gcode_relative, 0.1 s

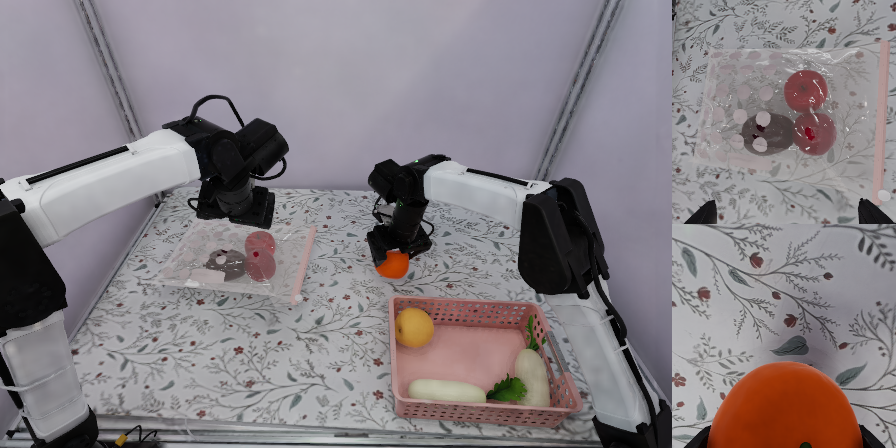R 398 -105 79, 14 10 -98, 35 -94 -5, 76. L 364 205 227, 52 19 -83, 1 -98 -22, 80. Camera -181 6 668, 76 2 -64, 2 -100 -1

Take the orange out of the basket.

T1 G91 G1 X3.5 Y1.3 Z-5.1 A-0.3 B0.0 C0.0 S69.7
T2 G91 G1 X0.0 Y0.0 Z0.0 A0.0 B0.0 C0.0 S80.3
